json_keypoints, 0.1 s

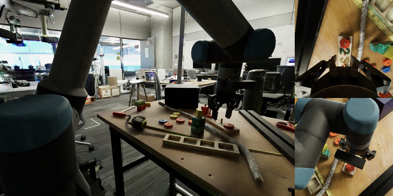R 601 -50 46, 5 10 -99, -89 46 0, 52. Camera -1 -319 250, 61 76 -21, 78 -63 -2
{"arm": {"points": [594.6, -61.5, 165.2, 632.5, -66.0, 46.0, 568.9, -33.2, 46.0]}}

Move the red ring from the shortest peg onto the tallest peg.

{"arm": {"points": [566.2, -103.8, 154.0, 604.1, -108.2, 34.8, 540.7, -75.5, 34.8]}}
